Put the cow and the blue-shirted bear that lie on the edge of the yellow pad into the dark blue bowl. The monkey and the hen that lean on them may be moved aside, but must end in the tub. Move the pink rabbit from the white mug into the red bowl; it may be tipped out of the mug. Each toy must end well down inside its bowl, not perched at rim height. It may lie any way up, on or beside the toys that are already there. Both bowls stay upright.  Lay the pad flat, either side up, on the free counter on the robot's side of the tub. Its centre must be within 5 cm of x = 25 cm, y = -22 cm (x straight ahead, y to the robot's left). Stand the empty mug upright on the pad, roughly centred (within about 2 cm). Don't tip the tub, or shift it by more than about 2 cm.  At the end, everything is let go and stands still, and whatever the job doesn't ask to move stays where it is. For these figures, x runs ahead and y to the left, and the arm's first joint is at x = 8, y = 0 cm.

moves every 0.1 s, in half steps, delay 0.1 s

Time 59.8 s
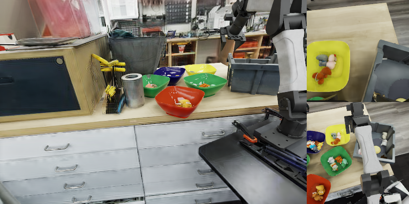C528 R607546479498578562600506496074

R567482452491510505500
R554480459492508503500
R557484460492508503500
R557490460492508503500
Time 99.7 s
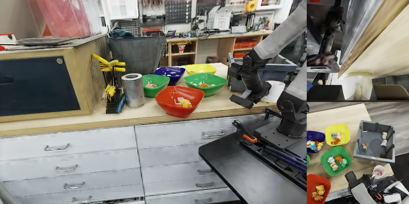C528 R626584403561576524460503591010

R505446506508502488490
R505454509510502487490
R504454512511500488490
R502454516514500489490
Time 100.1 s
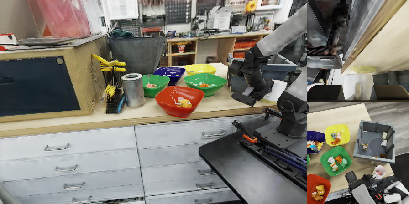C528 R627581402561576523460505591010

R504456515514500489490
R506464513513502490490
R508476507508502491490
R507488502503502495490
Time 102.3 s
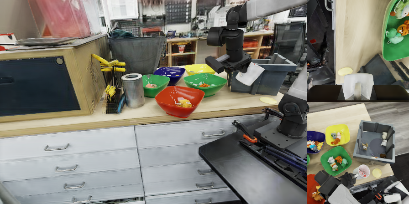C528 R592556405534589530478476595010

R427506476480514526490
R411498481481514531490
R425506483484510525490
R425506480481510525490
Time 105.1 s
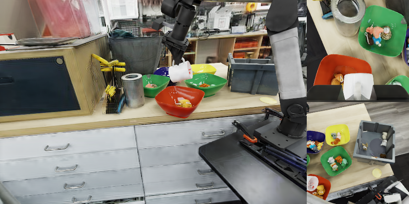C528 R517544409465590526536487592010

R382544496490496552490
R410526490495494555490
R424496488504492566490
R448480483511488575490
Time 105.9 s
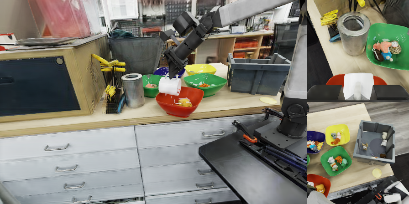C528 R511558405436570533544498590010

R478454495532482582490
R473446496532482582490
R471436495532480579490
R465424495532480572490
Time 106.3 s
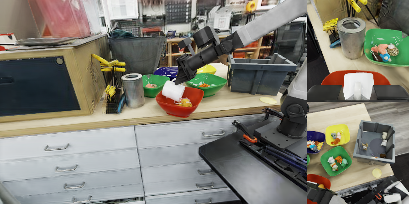C528 R516564404423551539546500589010

R465414492531478565490
R469410486529478559490
R476414483528478554490
R484422480525478551490
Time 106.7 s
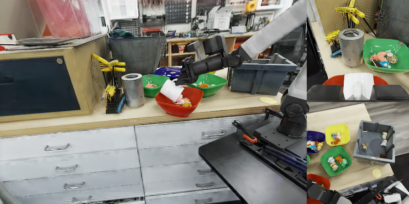C528 R516563405416533542546502589010

R490432477525478547490
R490436475522480541490
R486438476520480535490
R481438479518478529490
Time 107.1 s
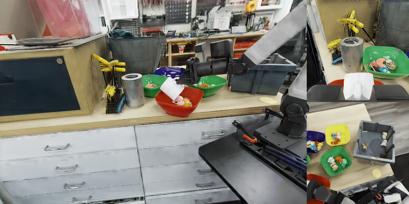C528 R517561405413522544546503589010

R481440479517478525490
R483448478516480523490
R485452478513480520490
R487456480513482520490
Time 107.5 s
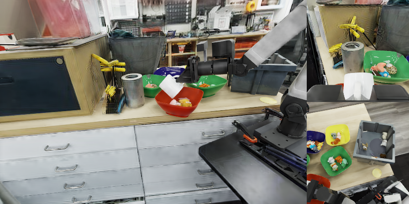C528 R517559404411517543544503590010

R486460483512484516490
R489462486511486514490
R490468490509490511490
R493476495507494509490
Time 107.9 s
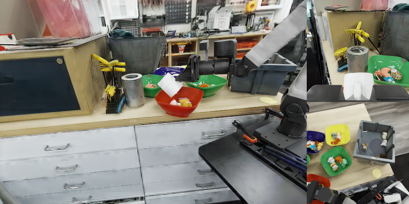C528 R515556402408511538538503592010

R496488498504498505490
hold
R501506502
R501508502
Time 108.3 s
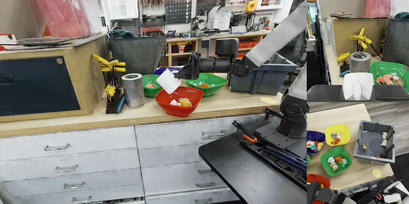C528 R514552402407506536536501593010

R501508502
R501508502
R501506502
R501508502
R501506502
R501506502
R501506502
R487504510494502482490
R472502517487502467490
R462490520482502455490
R459474522485502453490
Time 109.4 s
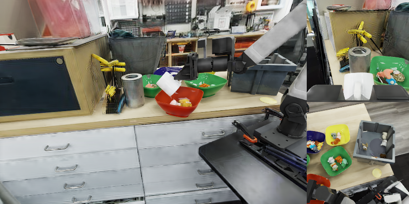C528 R513554403408516536537504593010

R463486511483500447490
R471514502477498439490
R473546501471498431490
R474562500467500426490
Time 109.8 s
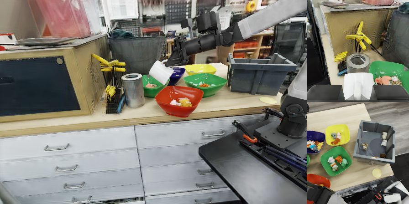C528 R504542408412531535538502593010

R479564499469500425490
R482558497470498427490
R502542493474498429490
R520532489477496429490
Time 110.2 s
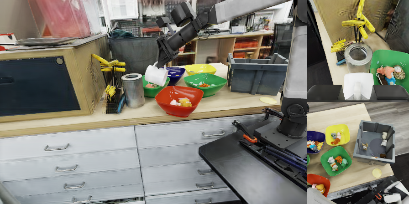C528 R496545411424558530539503592010

R558518480483494427490
R590506472486492424490
R618514465488488427490
R631524462490486429490
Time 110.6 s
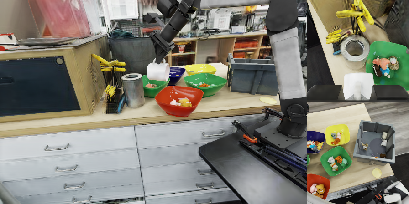C528 R499541412440576526538498592010

R631536465489486435490
R629534469491486438490
R629520479495486445490
R630508486499486450490
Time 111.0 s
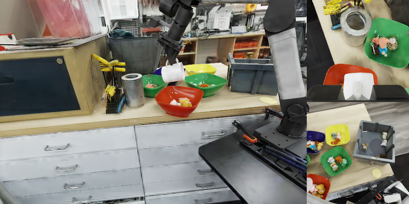C528 R513544408459589521532492595010

R607502487499488460490
R615500480499488460490
R619500477499486460490
R632502477498484456490
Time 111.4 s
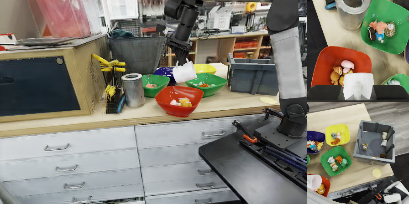C528 R525545409471593521526487596010

R612500480497488461490
R612504483497486461490
R615512480498484458490
R628518478495484453490
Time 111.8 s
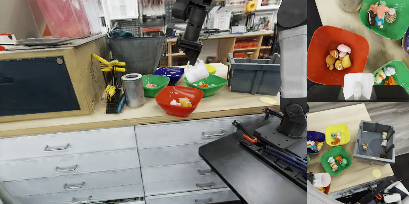C528 R537546408481596520521484596010

R608510481496486460490
R607510484496486460490
R612514483495484458490
R623522481494484454490
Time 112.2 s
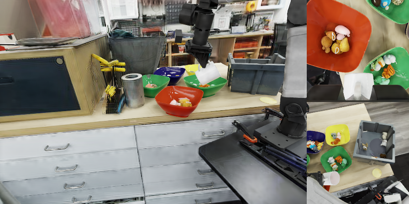C528 R549550407492598520514482597010

R601512486495486461490
R600512487496484460490
R604512486495484458490
R619518482494482454490
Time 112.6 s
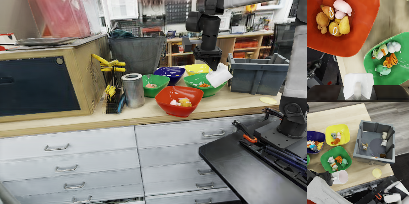C528 R561554406504598518507481598010

R598510488496486460490
R595508491496484460490
R597510494496482460490
R612516490495482455490
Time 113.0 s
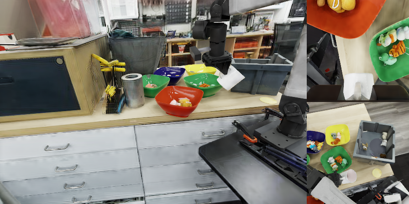C528 R572558405515597517501482598010

R595508491495486461490
R593504492495484458490
R596506495495482458490
R611512491493480452490
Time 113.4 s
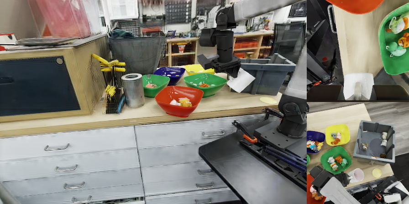C528 R585562405526595517494484598010

R594504489492484458490
R592502493494482457490
R592502496495480455490
R609508493493480452490
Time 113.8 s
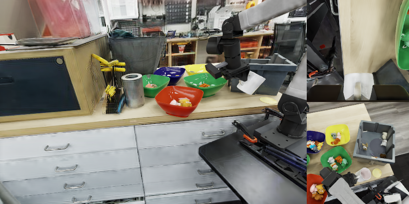C528 R597567404537591518488486598010

R588498492491484456490
R586498498491484456490
R587500503491482453490
R601506499490482449490
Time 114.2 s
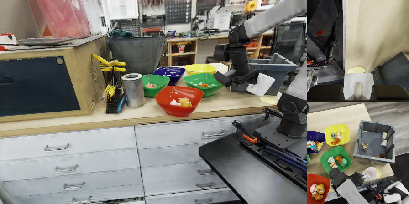C528 R608571403547586518482489598010

R582496494490484455490
R568496505490482459490
R555496515494484464490
R557502514493486465490
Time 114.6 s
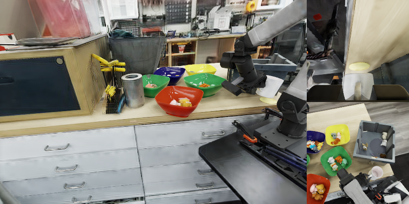C528 R619575403557580519477494597010

R553502509490488465490
R542498505488488469490
R532500505488490472490
R527504504487492474490
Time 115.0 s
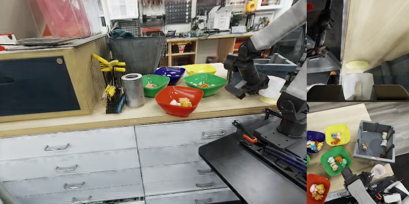C528 R624577405560577522474493596010

R524508501486494476490
R523510497484496477490
R523510494484496477490
R525510493484496477490
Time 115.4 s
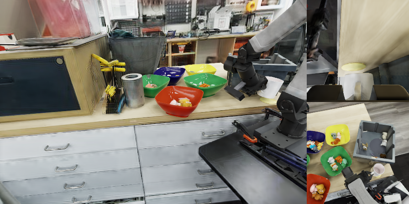C528 R624579408561576524473492596010

R525506490484496477490
R524500489484496477490
R523496487484496477490
R522494485484498477490
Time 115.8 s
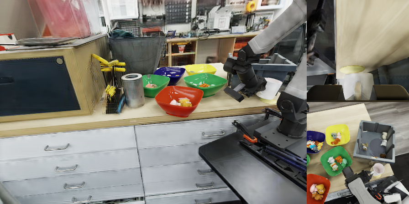C528 R624581409560576524472491596010

R523494484481498477490
R522494483484498480490
R518490484488498484490
R513490487491498489490
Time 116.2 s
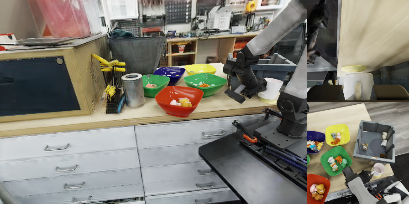C528 R626581408565573522471497596010

R507494489494500492490
R503498495
hold
hold
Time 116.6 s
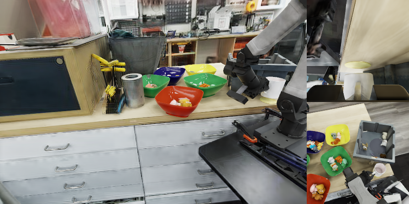C528 R628580407568571520470502596010

hold
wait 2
R496516501
R496532501
R490538500
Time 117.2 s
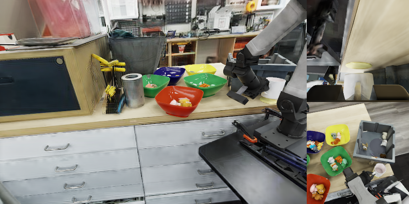C528 R628580407568570519470503596010

R484536500507500505490
R481526505509500505490
R476520509512500506490
R479520509509500508490
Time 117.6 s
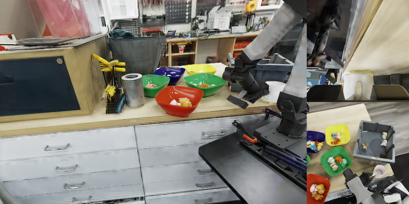C528 R628585405570569517471506596010

R482518506507500509490
R483516508507500512540
R485516507506500511540
R484518505506500511540
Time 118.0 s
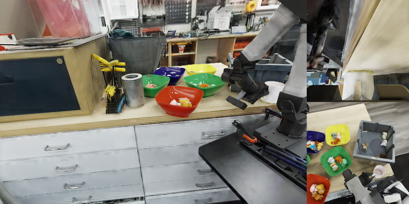C528 R628585405572568518472505596026

R484520505506500513522
R484520502503500513500
R489518499499500511500
R492516496497500510500
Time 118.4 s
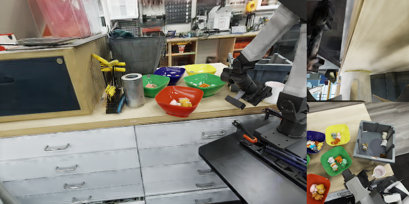C528 R626585406570568520471501596057

R493512495498500507500
R496508495
R488488494
R477470493
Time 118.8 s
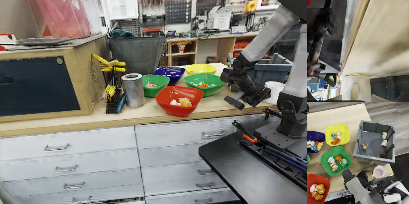C528 R625587406568571520471501596057

R458440485
R445410482
R434384478
R434370468500506497500
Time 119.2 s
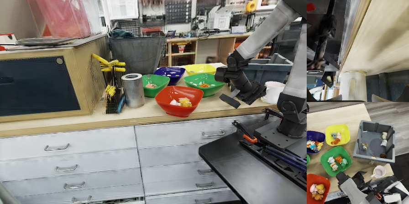C528 R616581406566572523468500595057

R464402465496508495500
R497436467495510494500
R519462469494510492500
R518468481496508495500
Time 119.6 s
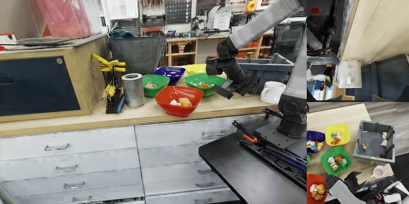C528 R608571404566571523468499595057

R513472490
R509474495
R507476499
R504482502
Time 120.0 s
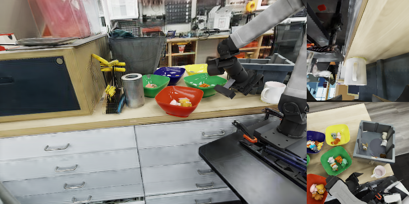C528 R609569401568571520470502595057

R502490503
hold
hold
hold
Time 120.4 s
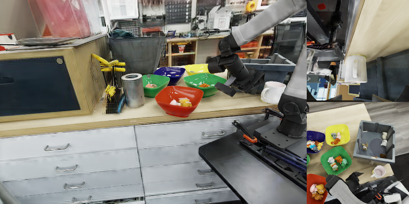C528 R610567401568571520471501596057

hold
hold
hold
hold
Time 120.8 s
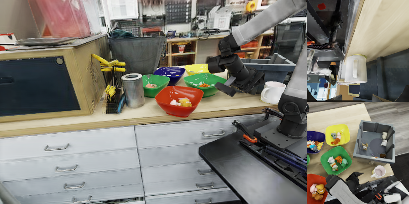C528 R610567401568571520471501596057

hold
hold
hold
hold
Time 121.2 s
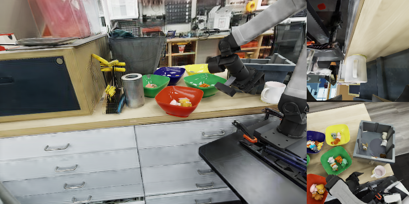C528 R610567401568571520471501596057

hold
hold
hold
hold
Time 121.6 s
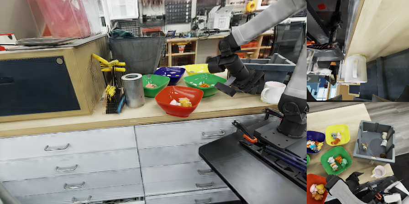C528 R610567401568571520471501596057

done
